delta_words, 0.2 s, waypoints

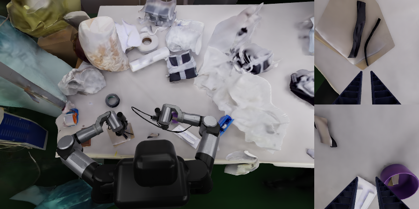R 65 1169 268, 0 100 0, 25 0 97, 35. L -262 1150 216, 0 100 0, 37 0 93, 18. Camera 1256, -1 94 35, 100 1 0

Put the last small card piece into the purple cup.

R left 27 down 3 near 20 ccw 1 open 1 L right 0 tipaway 0 open 1
